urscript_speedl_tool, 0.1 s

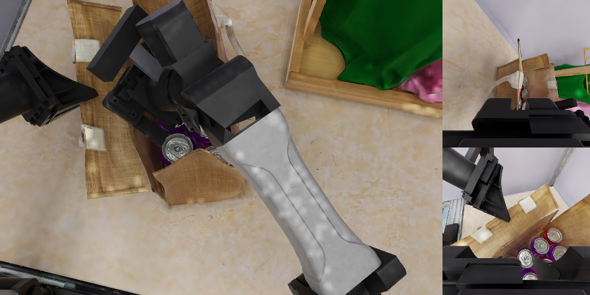R -102 561 228, -62 72 30, 46 2 89, 69. L -207 556 246, 56 54 63, 63 -77 10, 2. Camera 762, 0 96 28, 100 0 0

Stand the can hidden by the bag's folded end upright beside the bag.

speedl(in_tool([-0.127, -0.062, 0.054, 0.10, -0.41, 0.03]), a=5) # right
rq_move(20) # right
speedl(in_tool([0.000, 0.000, 0.000, 0.01, 0.01, 0.04]), a=5) # left
rq_move(255) # left
